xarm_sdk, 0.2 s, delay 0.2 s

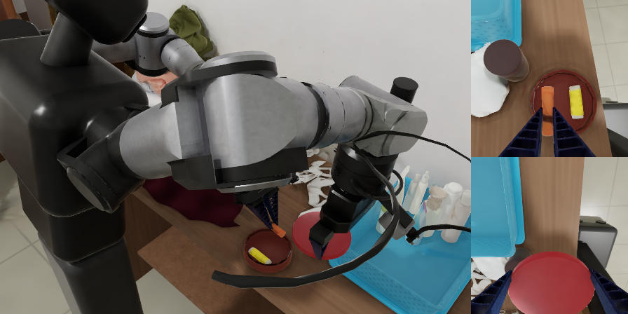R 254 -445 166, -1 0 -100, -100 -9 1, 96. L 263 -285 72, 0 -57 -82, -100 0 0, 14. Camera -229 -708 790, 52 57 -64, 74 -67 0
right.set_servo_cartesian([254.3, -445.0, 165.6, 179.6, 0.2, -84.8])
right.set_gripper_position(787)
left.set_servo_cartesian([263.4, -284.9, 71.8, 179.9, -34.9, -89.9])
left.set_gripper_position(119)

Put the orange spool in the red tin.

right.set_gripper_position(656)
left.set_servo_cartesian([264.0, -291.1, 54.4, 180.0, -35.0, -90.2])
left.set_gripper_position(0)
